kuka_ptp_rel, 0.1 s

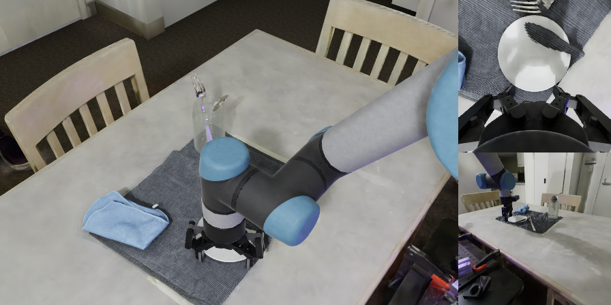R joints -181 -68 125 -147 -90 59, 477 126 16, 0 0 -100, -86 -51 0, 85. Camera 161 497 803, 45 -54 -71, -77 -63 0

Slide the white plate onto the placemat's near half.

PTP_REL {A1 0.24, A2 -0.42, A3 0.03, A4 0.41, A5 0.00, A6 0.24}
